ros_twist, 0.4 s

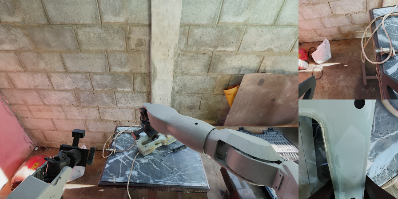R 728 56 41, 13 -8 -99, 84 55 7, 33. L 560 366 139, 76 8 -64, -3 -99 -17, 89. Base. Camera 154 60 708, 82 1 -58, 1 -100 -1

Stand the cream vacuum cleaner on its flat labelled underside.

right_twist: {linear: {x: -0.004, y: 0.009, z: 0.014}, angular: {x: 0.09, y: -0.17, z: 0.03}}
right_gripper: {position: 0.000}
left_twist: {linear: {x: 0.000, y: 0.000, z: 0.000}, angular: {x: 0.00, y: 0.00, z: 0.00}}
left_gripper: {position: 0.089}
cmd_vel: {linear: {x: 0.000, y: 0.000}, angular: {z: 0.000}}
